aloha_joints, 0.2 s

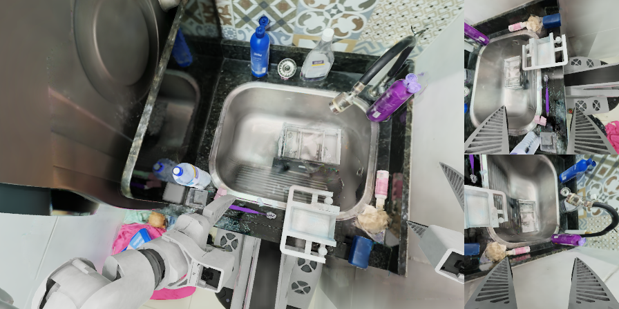R joints 129 18 167 -127 101 20 42, 462 -239 532, 57 3 -82, 82 -6 57, 119. L joints -63 79 78 -153 -54 75 -73, 326 141 446, 31 -27 -91, -94 4 -33, 119. Camera 354 65 1027, 23 16 -96, 22 -97 -11
[-1.098, 1.380, 1.363, -2.669, -0.941, 1.315, -1.279, 0.99, 2.254, 0.309, 2.907, -2.218, 1.766, 0.356, 0.734, 0.99]

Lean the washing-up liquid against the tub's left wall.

[-1.176, 1.379, 1.450, -2.667, -0.920, 1.310, -1.286, 0.99, 2.254, 0.309, 2.907, -2.218, 1.766, 0.356, 0.734, 0.99]
